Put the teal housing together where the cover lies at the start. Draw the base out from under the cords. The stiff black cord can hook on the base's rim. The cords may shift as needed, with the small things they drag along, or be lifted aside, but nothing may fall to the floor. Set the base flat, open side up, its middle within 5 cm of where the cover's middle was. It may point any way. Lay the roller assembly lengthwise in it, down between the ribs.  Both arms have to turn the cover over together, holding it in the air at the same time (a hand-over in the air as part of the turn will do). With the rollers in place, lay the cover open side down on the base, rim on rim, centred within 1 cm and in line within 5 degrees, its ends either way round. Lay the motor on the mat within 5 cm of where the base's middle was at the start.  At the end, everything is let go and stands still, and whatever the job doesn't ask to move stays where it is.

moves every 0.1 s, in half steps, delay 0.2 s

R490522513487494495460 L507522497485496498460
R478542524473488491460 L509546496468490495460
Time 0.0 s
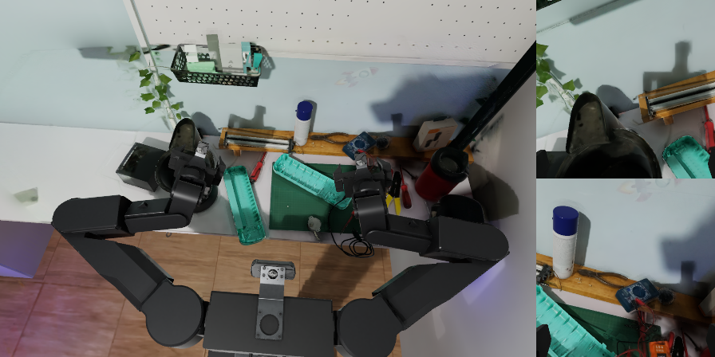C559 R562689378505532594596472504099e628682317 L452691388505534594593532483099e380683335

R480546534468490491460 L523552497465490496465
R475548539468488491480e485484521 L523548500468488495486e546436537
R473550537468488491495e481478524 L518544501469488498500
R480542537473490486500 L516546500468488499500
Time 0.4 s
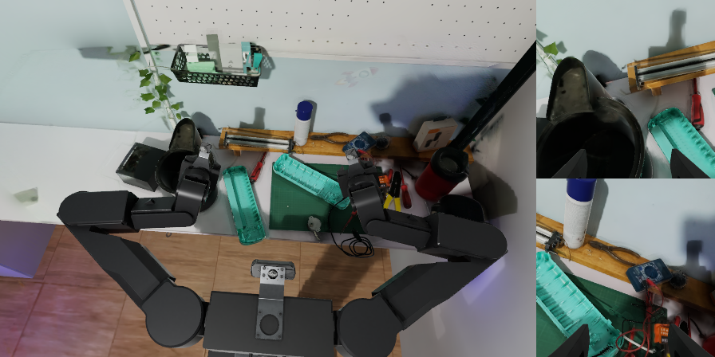C559 R558701383499554584592468521045e627682319 L455701386501555584596523484049e385679339

R474540540472488488500 L516554500463488496500
R474546540469488489500 L516546500467488497500
R475546541468488491500e467472536 L515544502468486495500
R478550541467490489500e462466536 L517548499465488496500
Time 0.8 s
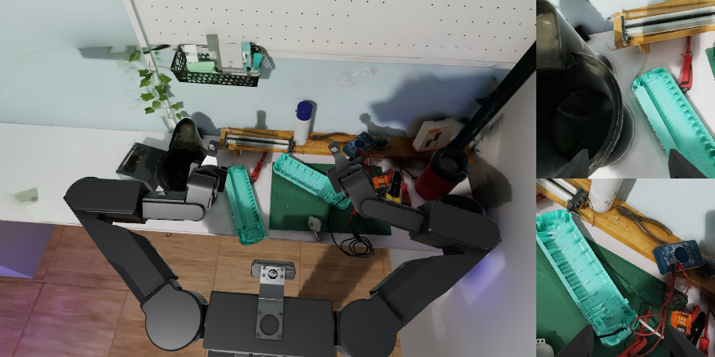C559 R552711388497571570586466538045e623679324 L458712385498573568598516486049e392673344

R483538544471490485500 L516548500465486496500
R477542542470490487500 L516550500465486496500
R477546542470492487500 L519554500464486495500
R475550541468490488500e441472549 L520556498465486493500
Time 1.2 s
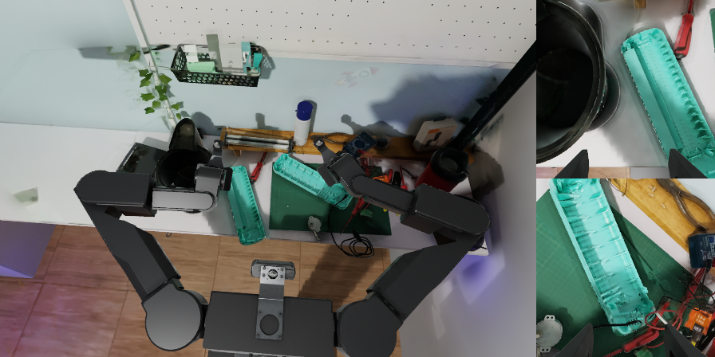C559 R548722394498587550578470555045e615676332 L460721384495588548599511491049e397673349

R477552542468490488500e434468549 L519552500465486493500
R485542549472492484500 L518556497463486492500
R479540548470492487500 L519554500465484493500
R478548545468490488500 L521556496462486494500e524528522
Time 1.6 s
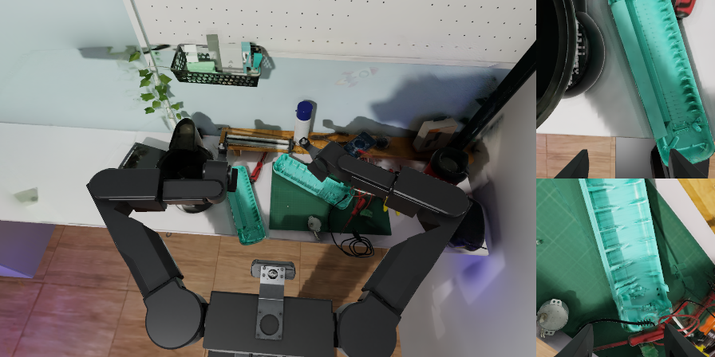C559 R542733400502596527569479569045e604673342 L463731382495597525600505498049e401677353

R479556543468492488500e407490551 L522554499464486495500
R481564540468494488500e398492551 L519548504466486494500
R496534535485496486500 L513536501477490496500
R492512537490500494500 L512532500481490496500
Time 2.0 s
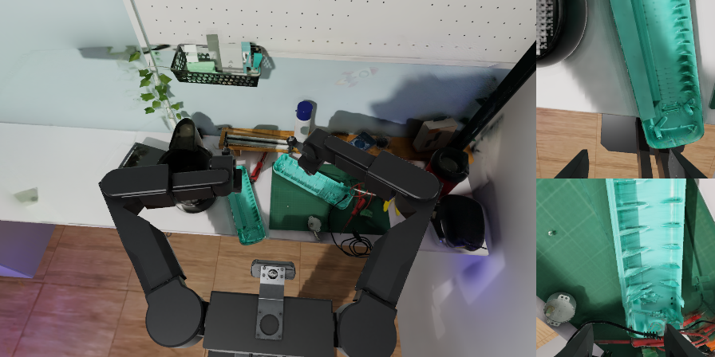C559 R538746404510600501559493580045e589673350 L467741381498600499600502504049e404682356

R492520525484496493500 L514528497478492494500e515504509
R485530529485498494500e419502526 L514534497477490496500e517502510
R480536514486496496500e425500521 L507520509488492500500
R504514516497500489500 L506520501487494499500
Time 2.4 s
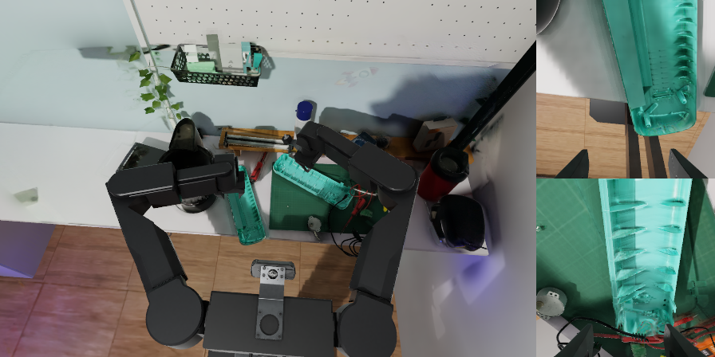C559 R534748409512599491557501582045e578674355 L469747380502599486600500509049e406685358

R501492514 L507522497484494500500
R500492507 L509528493482494499500e516500507
R500492504 L509528493484496500500e516494507
R500492504e489486498 L501518503490496501500
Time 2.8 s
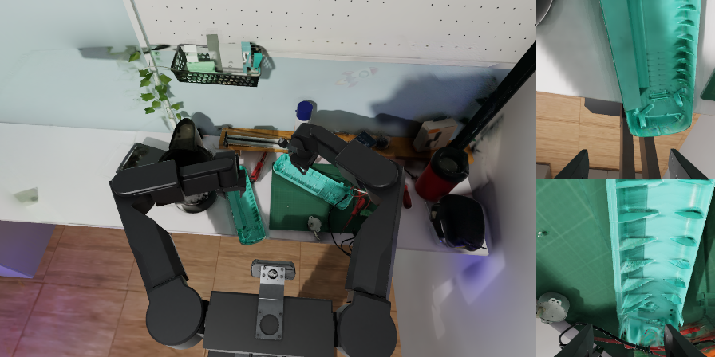C559 R535751410516598489556500583045e571674357 L471750379505597477599498513049e408686359

R500492504e489484498 L504512505491494499500
R499492506 L504512500489494498500
R493498503 L505510499491496499500e511494504
R496500500 L504510498e510494503
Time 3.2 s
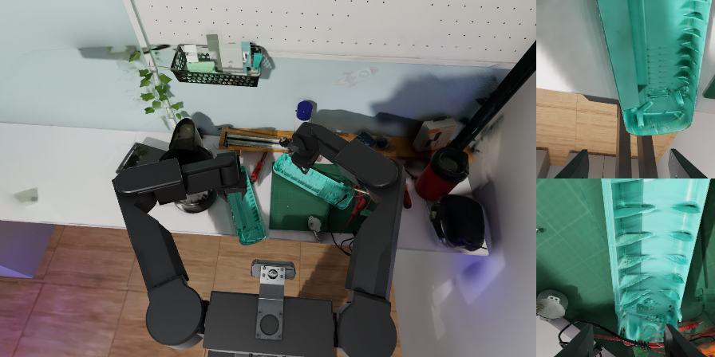C559 R536750411516598489557500582045e570672357 L471752380505596473599499515049e410686359

L499504502
L501498505
L502498504
L501496505
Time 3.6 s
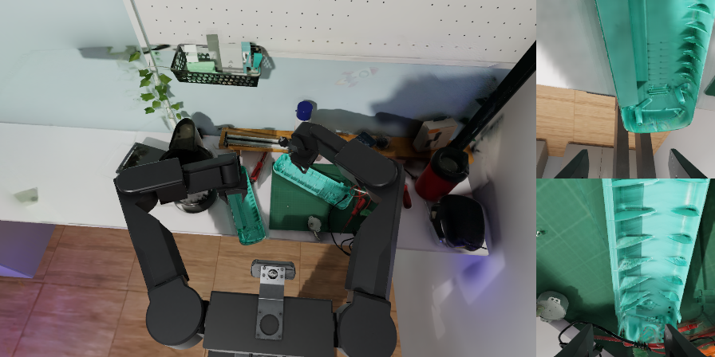C559 R535750411516598489557500582045e570672357 L471754379505595470599499515049e410686360

L501496503
hold
hold
hold
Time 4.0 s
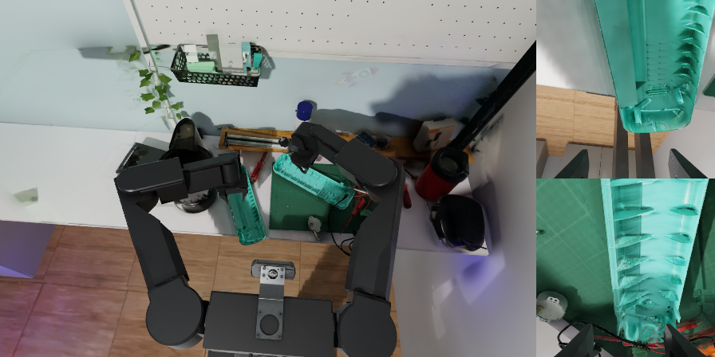C559 R535750411516598489557499582045e569672357 L471754379505595470599500516049e411686360

hold
R490528497 L504528498504498500500
R482558494501498503500 L506554494506496501500
R481580489 L510574480503496499500
R493570484 L509556477
R495570485 L511548478498498496500
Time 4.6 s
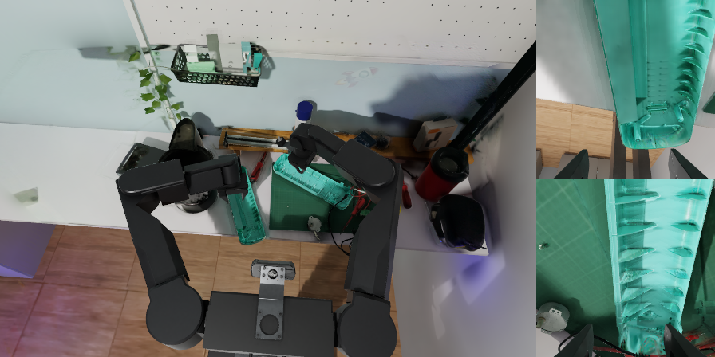C559 R531755411513599492556499583045e568674358 L471761381504597476598501519049e411690360

R491568495 L507550488504496498500
R490578489e497562510 L508562479499496497500
R497560486e503552507 L505546475
R496544491497502505500 L505532487498498496500
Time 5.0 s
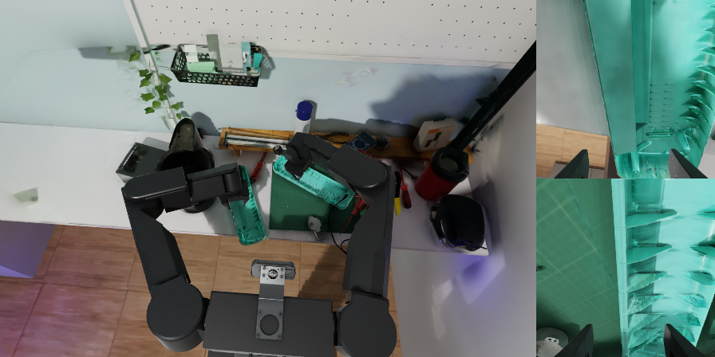C559 R530767410516598492555498584045e566680360 L471771379504597478598501522049e410699360

R503534499 L500530496501496498500
R506532501 L498538487497494498500
R506536494 L497538486495494497500e493544489
R502536492 L498528492497494498500
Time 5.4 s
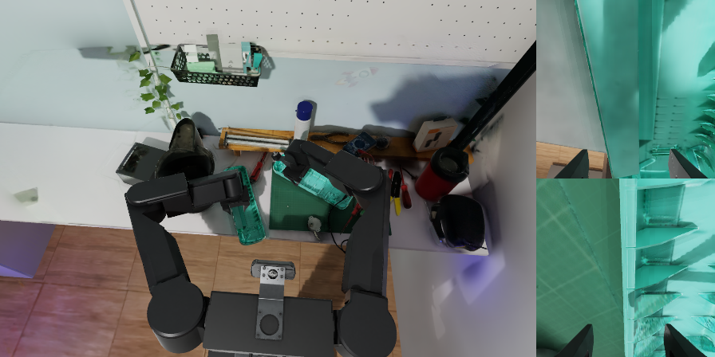C559 R529772410514599491556499583045e565686361 L471776378505597478597501523049e410706359

R501532494 L498524492497496498500
R501532494 L500522493
R501534494 L500522493498496499500
R504534493e503534502 L500524493
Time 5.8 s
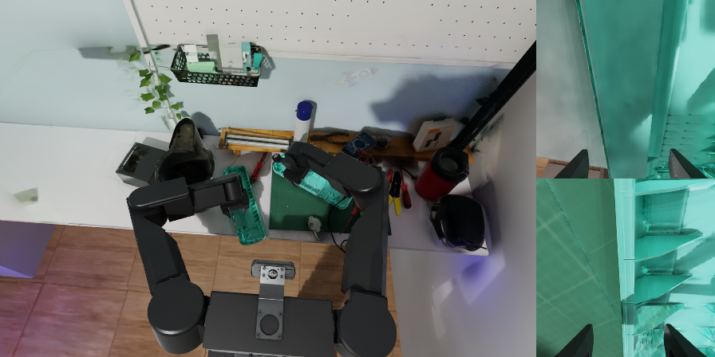C559 R529775410513599491556500583045e565689361 L470779378505597478597501525049e410710358

R502532492e504534500 L502524492498496496500
R499526490 L502518492
R505516496 L502510492
R507512497 L500506496
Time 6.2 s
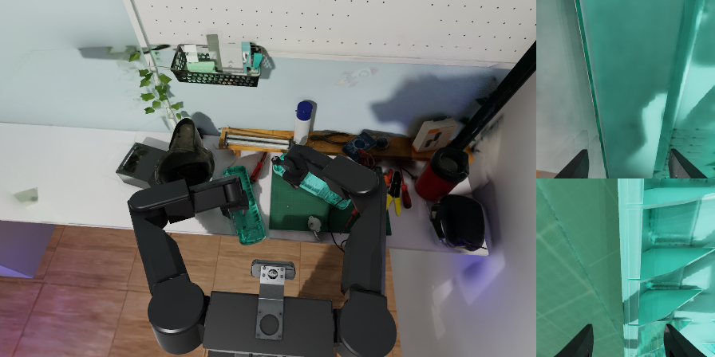C559 R529778409514599491556500583045e565691361 L470782377506597478596500527049e410712358

R505514496 L500506496
R505514496 L500506496
R505512496 L500506496
R504512493 L500506496
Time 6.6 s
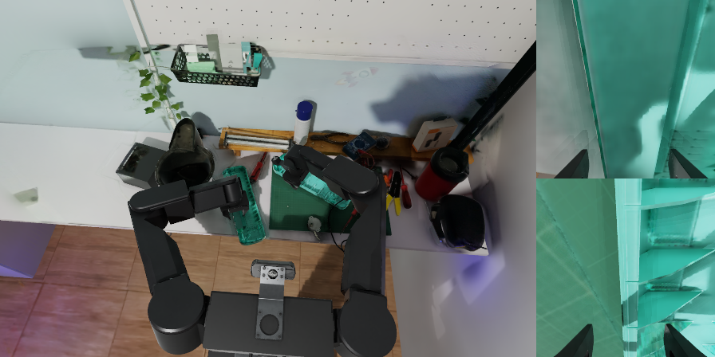C559 R529779410514599492556499583045e565692361 L470782377506597478596500527049e410713358

R505506496 L498506496
hold
hold
hold
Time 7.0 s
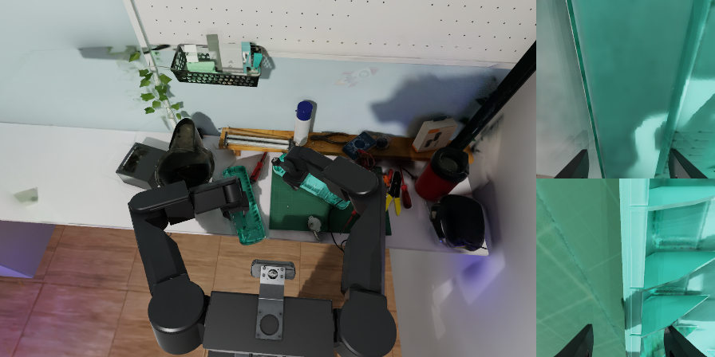C559 R529780409514599491556500583045e565693361 L471783377507597477596500527049e409714357

R501502498498498499460 L500500500500500500460
R500502500498498499460 L500500500500500500460
R499502502500500500470 L500500500500500500465
R503500502500502500490 L500500500500500500476
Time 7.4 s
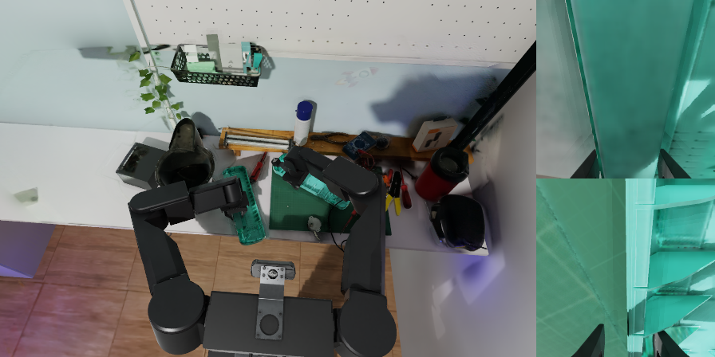C559 R529780409514598490555500583010e565693361 L471783377507597478596500527025e409714357

R502500501500500500493 L500500500500500500476
R499500502500500500493 L500500500500500500476
R500500500500500500493
R498498496500498500493 L500470500500502500490
R494496490500492500493 L502440501500506500490
R491496488500492500493 L501438505502506501490
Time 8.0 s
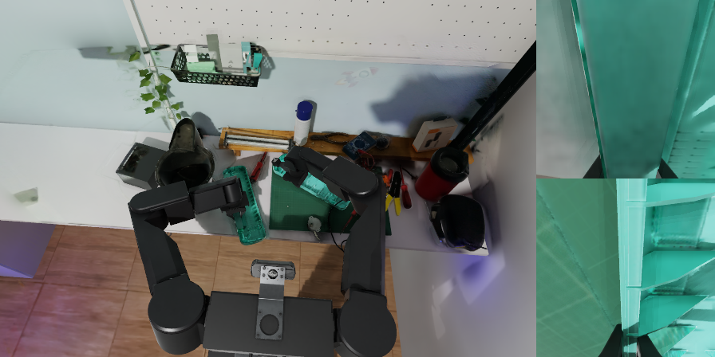C559 R529780409514598490555500583008e565693361 L471783376507597477596500528025e409712358

R489494484500490500493 L502426513506512501490
R487490483501488503493 L501426505502518501490
R489488484501488503493 L502416508504522500490
R493490489501492503493 L500436512506514501490
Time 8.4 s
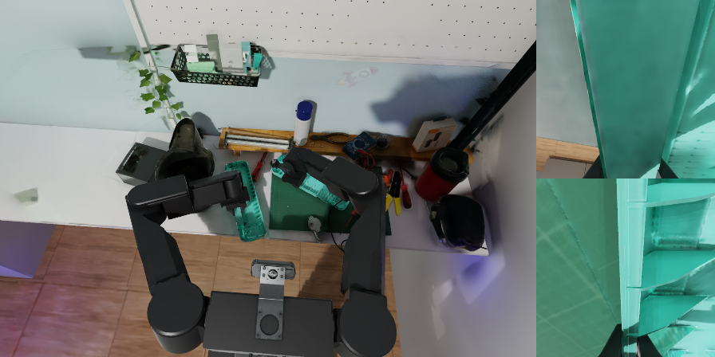C559 R528780407515598491552500586008e565693361 L472771377506597475598500521025e410704359

R491490488502492501493 L494440506509512496490
R489486487502490504493 L491434499511516493490
R486484485502488504493 L488416505517516491490
R485480486504486505493 L485412510525514485490
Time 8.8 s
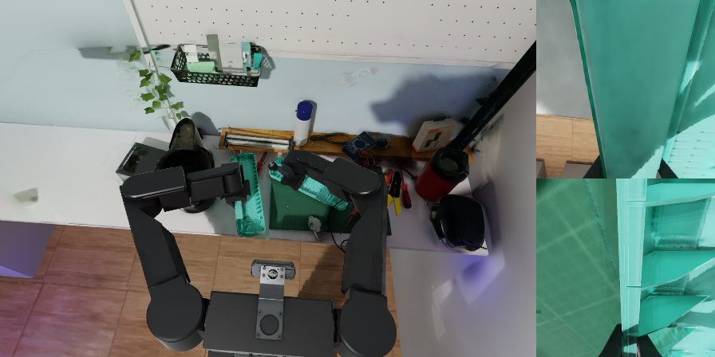C559 R526780404514599491548501588008e566692361 L473760378507597479599496511025e408694359

R481474484503482507493 L484420504528514480490
R481470482505482508493 L478424501529512475490
R481468484505484508493 L479422504532510473490
R478468482505482508493 L482424503534510474490
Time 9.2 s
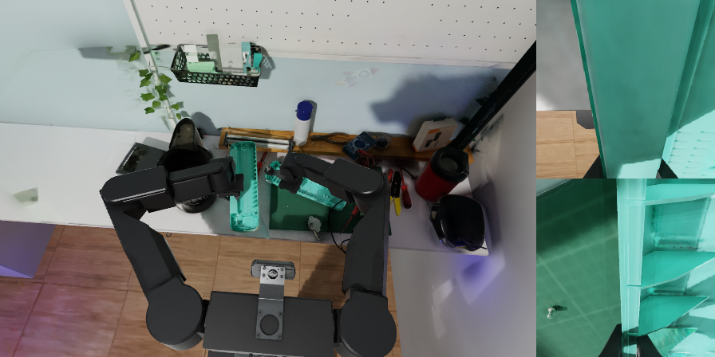C559 R523779401511599494539502592008e568690360 L469747379518598493598482500025e398689352

R476466486507482509493 L480432498531510474490
R471468483505482508493 L482440494529510475490
R471472483504484505493 L481446493527508474490
R467476485503484502493e498492499 L481448493529510475490e446530438
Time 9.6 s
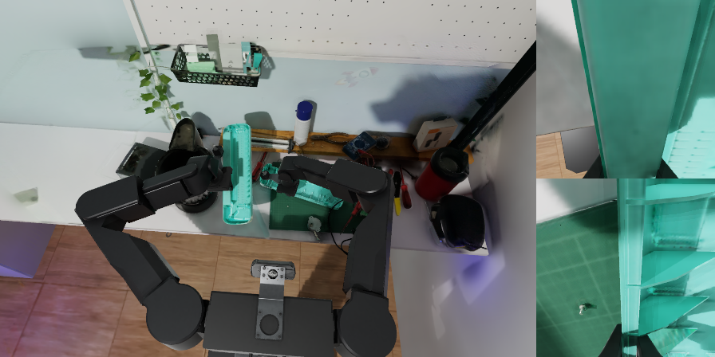C559 R519776397507600496529502596008e570688360 L466733382536592515593466488025e385690341

R461476484503482502493e492492502 L479448497529512478490e451530438
R456480481502482504493 L481452496532514482490
R454488475502480501493 L479452499533512484490
R451488473501480503493 L479454499532514486490
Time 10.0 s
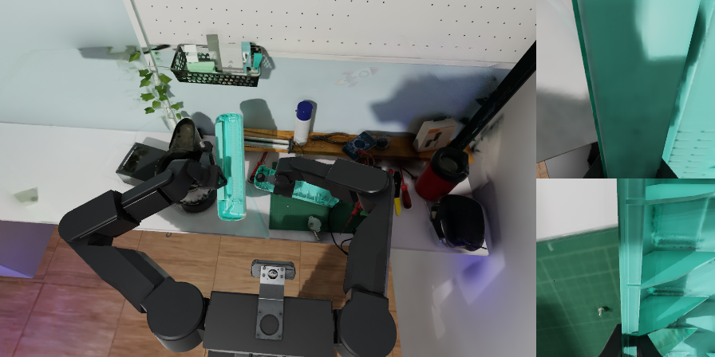C559 R515774395506600498521501598008e569688360 L463723382552580529585455471025e375694329

R453486477501480503493 L481460500532516486490
R455482473502482501493 L482466503534516490490
R454480472503482499493 L478470506532514493490
R457472463502480497493 L479470508530514492490
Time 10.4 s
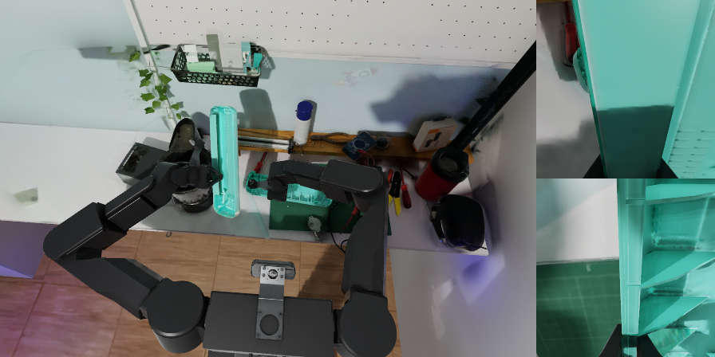C559 R508774390505600497511502599008e565687361 L461714383564566539575457449025e369695319

R462462461504480493493 L477468512531514491490
R465454461505480491493 L474470512530512492490
R465456458502480492493 L474470512530512492490
R473468470502486497493 L482480510519506495490
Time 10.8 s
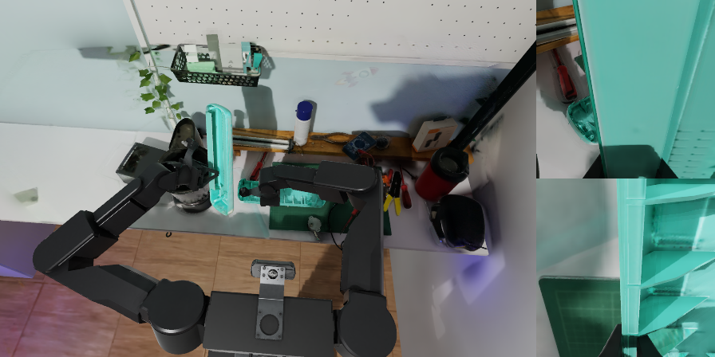C559 R502771383510599499500501600008e561686361 L459708383574552543564467431025e366696313

R485478486503494499493e480468498 L481480512518504497490
R494482499e486470496 L485472510527514493490
R497482501502496497493 L478470510528512491490
R496488495 L472478516522506494490
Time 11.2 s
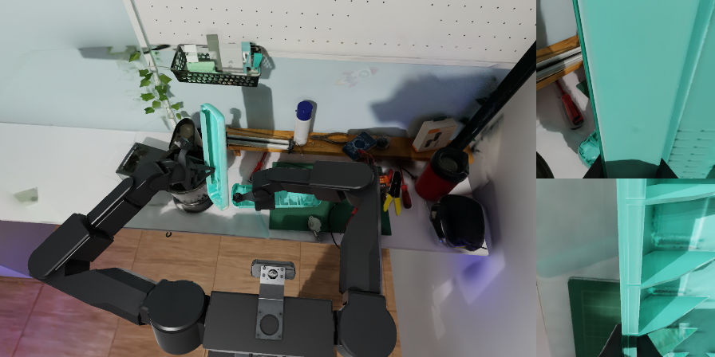C559 R499768381512599500496500600008e559682361 L458703384581540543554478419025e365696309

R497490498 L480480509519506495490
R497490501 L488484509511502497490
R498494499 L487488506508502498490
R498498496 L491482504514506497490
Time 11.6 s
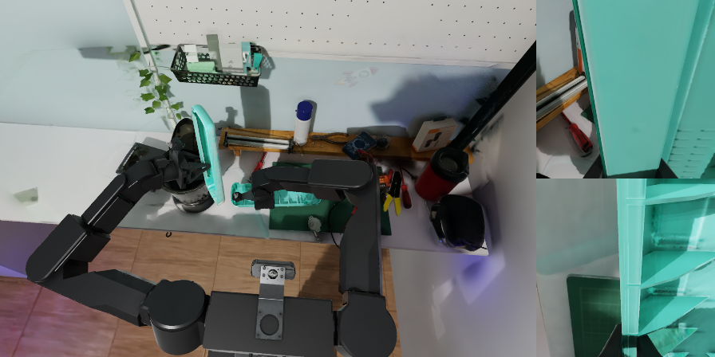C559 R498767381512599501495500600008e557681361 L455701386584532543549487414025e364696308

L487482506516506496490
L489482507516506496490
L489486507509504496490
L494490506
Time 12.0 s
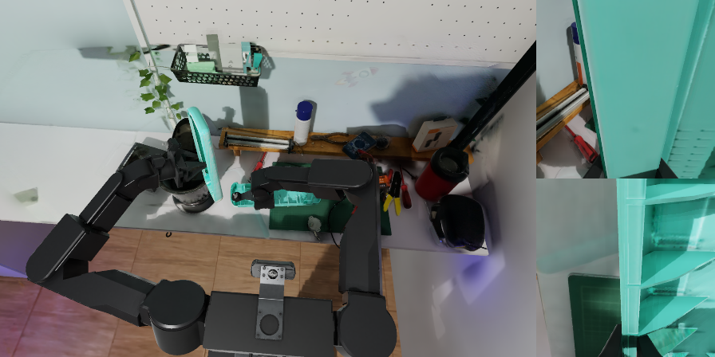C559 R498767380512599500495500600008e557680361 L454698386587526541544496410025e364696307

L498494503
L500494500
L500494500
L500494500
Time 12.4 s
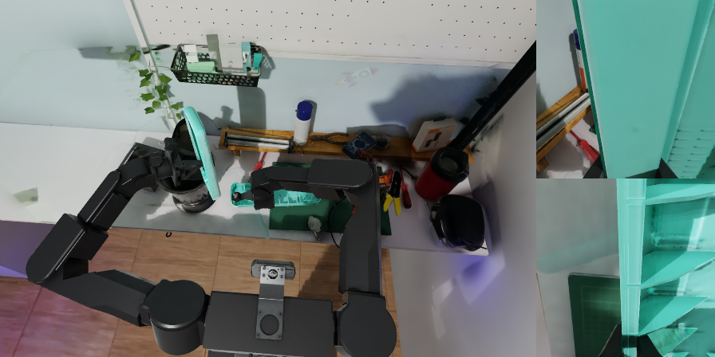C559 R498767380512599501495500600008e557680361 L453697387588525542544497410025e364697307

L500496500
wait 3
R499500497501484498493
R496502495502468497493
R493502500505462496493
R495500501505464496493
R498500508505466496493
R498500511504466498493
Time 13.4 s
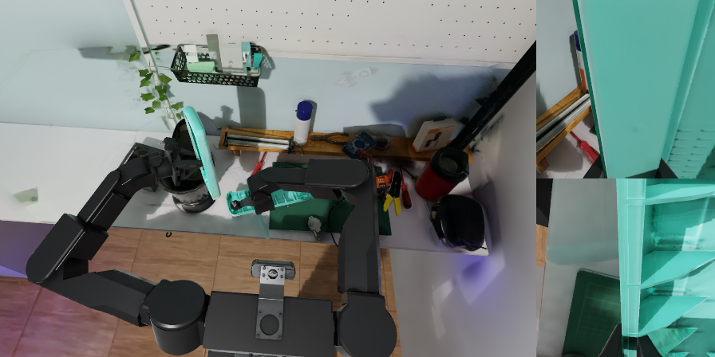C559 R497767377514599503468501595008e554679361 L453697387588525542544497410025e364697307

R496500514504468498493e496514502
R496498514504468498493e501518503
R488502512502468501493
R489510503499466502493
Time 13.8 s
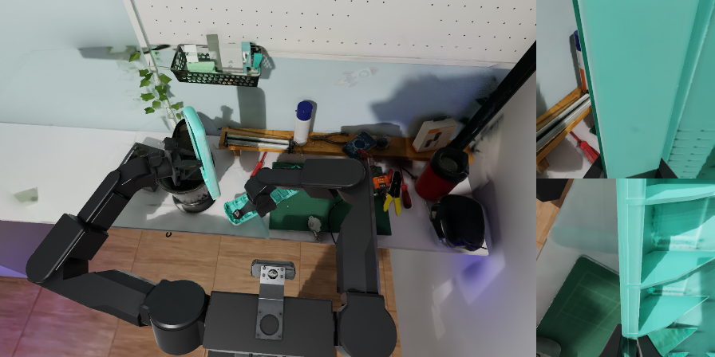C559 R497765378516598510443501582008e552679361 L453697387588525542544497410025e364697307

R489512503498466503493
R489508507498468503493
R489508510498468503493
R486508508500466504493
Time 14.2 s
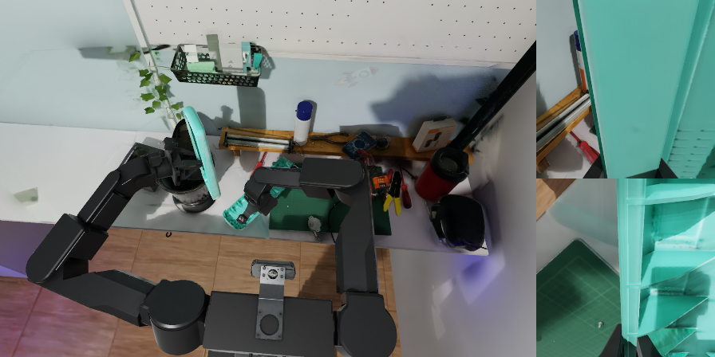C559 R497766379513598514423501563008e552681361 L453697387588525542544497410025e364697307

R484510507498468503493
R487512506496468502493
R483510509497468505493
R480510507496468507493e508542502
